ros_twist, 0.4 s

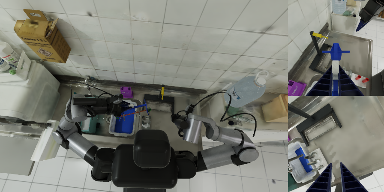R 246 -198 423, 36 1 -93, -51 -84 -20, 19. L 302 87 534, 21 -85 -49, -97 -25 2, 12. Camera 53 12 1326, 37 0 -93, 2 -100 1

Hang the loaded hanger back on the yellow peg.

right_twist: {linear: {x: 0.000, y: 0.000, z: 0.000}, angular: {x: 0.00, y: 0.00, z: 0.00}}
right_gripper: {position: 0.018}
left_twist: {linear: {x: -0.004, y: -0.120, z: 0.018}, angular: {x: 0.04, y: -0.01, z: -0.34}}
left_gripper: {position: 0.000}
